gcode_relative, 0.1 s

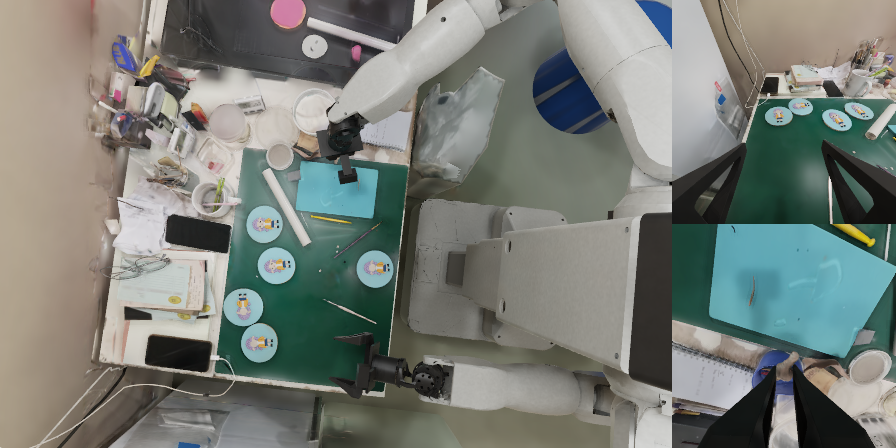R 501 -264 57, 2 11 -99, 95 30 5, 19. L 452 232 152, 95 -2 -32, -2 -100 1, 89. Camera 483 -13 1214, 0 -6 -100, -99 -11 0

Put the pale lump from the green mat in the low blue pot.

T1 G91 G1 X-1.3 Y-7.4 Z-1.2 A0.4 B0.0 C-3.4 S13.7
